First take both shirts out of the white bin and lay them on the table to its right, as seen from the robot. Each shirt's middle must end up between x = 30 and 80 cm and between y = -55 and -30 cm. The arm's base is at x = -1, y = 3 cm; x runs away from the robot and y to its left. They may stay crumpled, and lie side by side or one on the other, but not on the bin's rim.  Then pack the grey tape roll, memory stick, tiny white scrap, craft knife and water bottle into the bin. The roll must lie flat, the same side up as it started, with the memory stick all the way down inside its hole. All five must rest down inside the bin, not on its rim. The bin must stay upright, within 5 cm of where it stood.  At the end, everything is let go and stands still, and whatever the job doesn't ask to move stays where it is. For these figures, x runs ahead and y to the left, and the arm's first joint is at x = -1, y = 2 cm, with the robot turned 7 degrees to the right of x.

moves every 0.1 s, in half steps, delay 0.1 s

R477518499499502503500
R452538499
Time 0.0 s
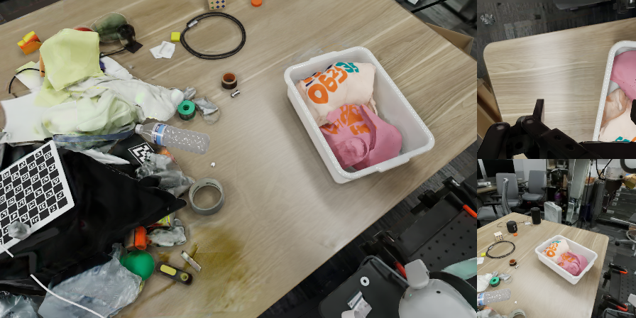C564 R627608362516598507412517456086e645511245

R450538500498504505500
R436550500498504505500
R430554501499506507500
R423560501500506509500
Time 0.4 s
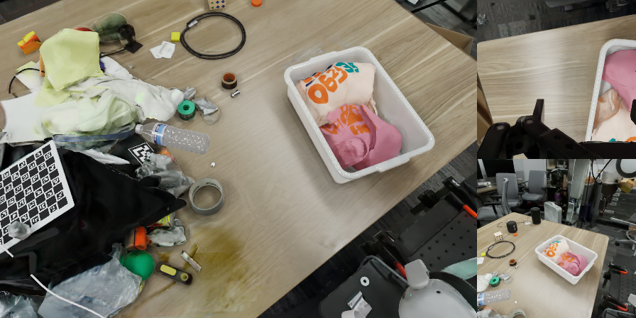C564 R619614362514599505411515456086e643510249

R418566499499508510500
R415566498499508510500
R416566500499508510500
R416566500499508510500
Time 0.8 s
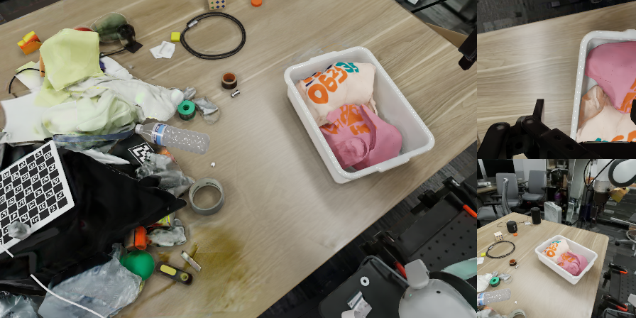C564 R608623361511599504410511458086e640509256

R416566500498508508500
R419566501498508508500
R419568501498508508500
R420570503499508510500
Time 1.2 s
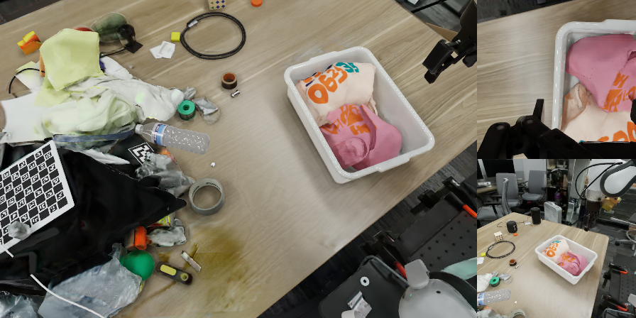C564 R596633361507600502409507460086e636508265

R420568504499508510500
R442550506499506507500
R450546509498506505500
R456540510500506504500
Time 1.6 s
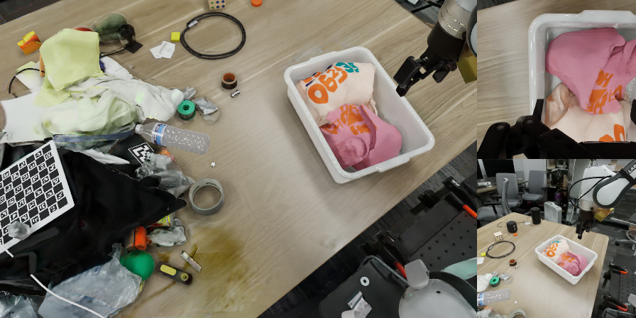C564 R588642360504600501408504461086e631509273

R456538510500506504500
R457534509500506504500
R462530509498506505500
R471520509500506504500
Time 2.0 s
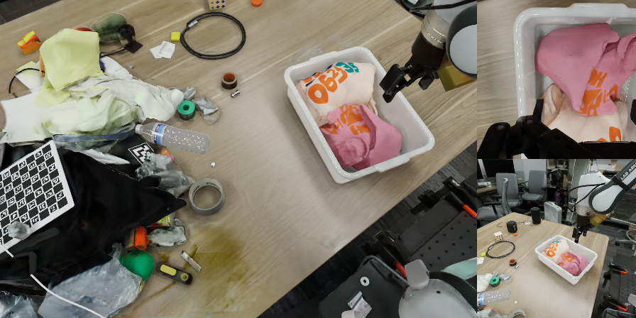C564 R583647360503600500408503462086e627509278

R475516509500506504500
R477514508500506504500
R476514506500504504500
R476516506500504504500
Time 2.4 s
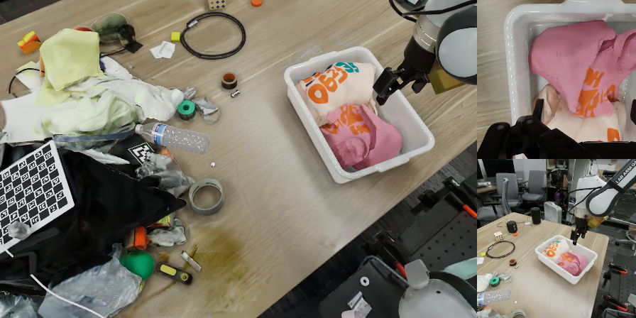C564 R581650360502600499407502463086e625510281

R476518506
R479514507
R481510508
R483504507
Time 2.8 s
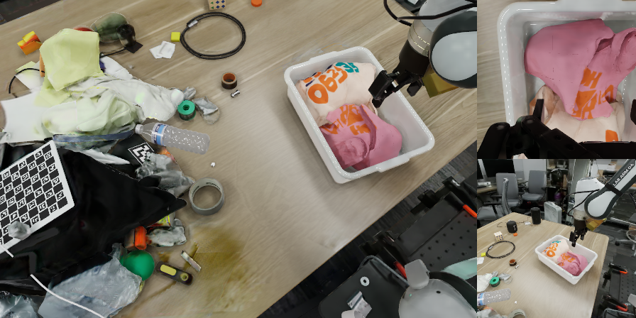C564 R580652361501600499407501463086e624511283

R485500506
R487498505
R487498505
R488500504
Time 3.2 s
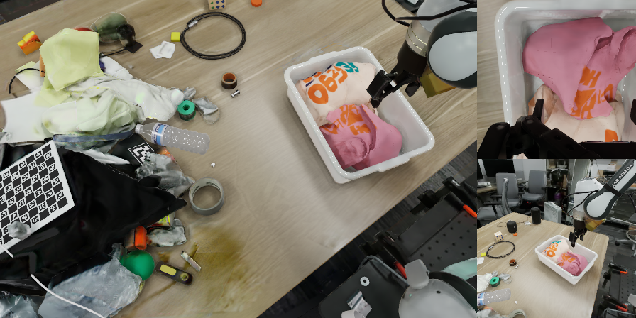C564 R579652361501600499407500464086e624511283

R493500504
hold
hold
hold
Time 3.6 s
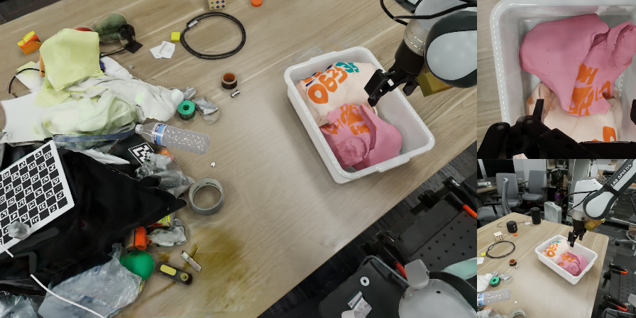C564 R578652361500600500406500465086e623511284

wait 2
R501504522500500500490
R499506544500500500490
R498532560500500500492
R502558567
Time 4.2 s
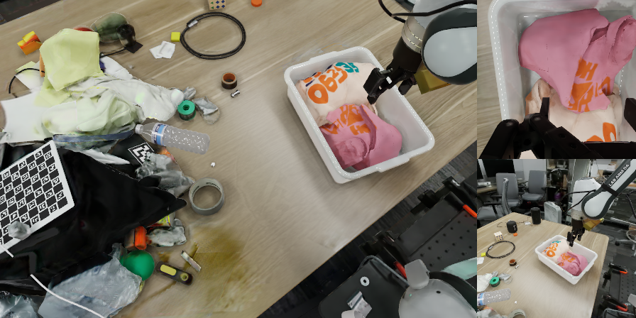C564 R577652365500600500406500465076e622512287

R506558553
R507576539499494498500
R507584526500492500500
R507576517500492500500
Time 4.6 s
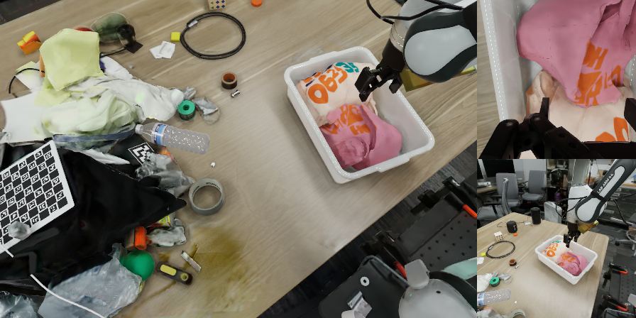C564 R576662371500600501406500466076e617516296

R509576513498492501500
R508572514498494501500
R508552514500494500500
R507546512500494500500
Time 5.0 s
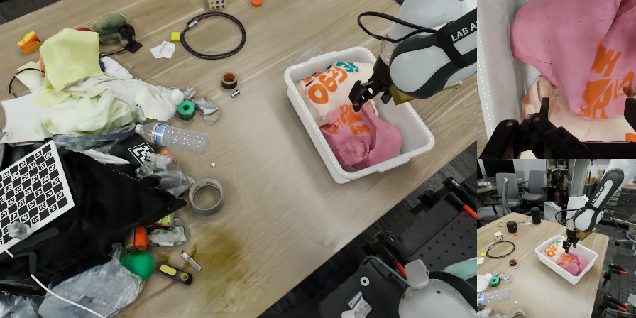C564 R576673371500600500406500466076e613521303

R506540511500494500500
R507528510500494500500
R508528507500494500500
R507524505500494500500
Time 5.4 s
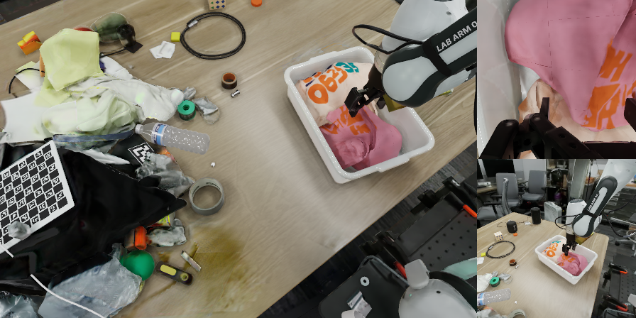C564 R576678372500600500406500466076e610524307

R509524504500494500500
R509518504500494500500
R509516504500494500500
R508516502500494500500
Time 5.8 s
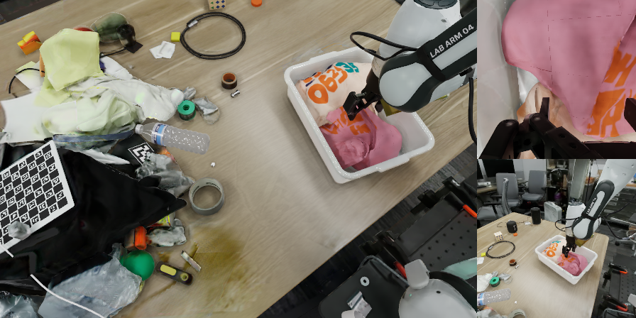C564 R576681372500600500406500466076e609526309

R510518501500494500500
R510518501500494500500
R510514501500494500500
R509508504500494500500
